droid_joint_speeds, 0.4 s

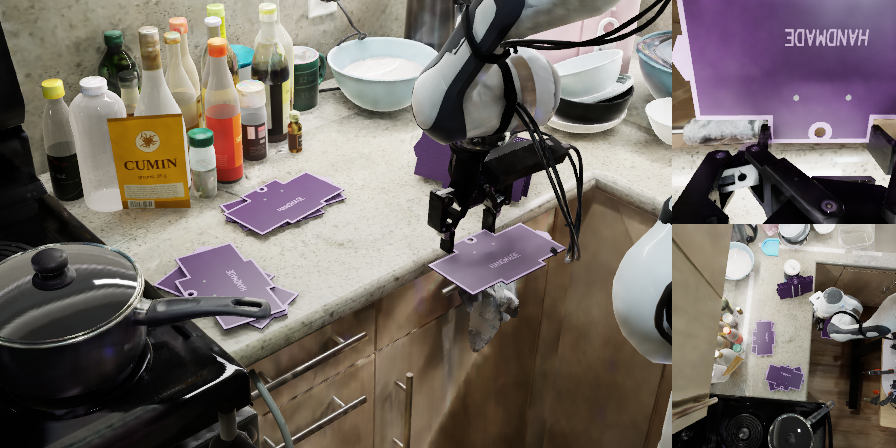R joints -28 22 6 -126 -2 148 -18, 510 -204 31, -2 1 -100, 3 100 1, 79. Camera -243 638 764, 66 -52 -54, -62 -78 0

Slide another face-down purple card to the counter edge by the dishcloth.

[0.32, -0.01, -0.31, -0.02, 0.24, 0.02, 1.69, 0.25]
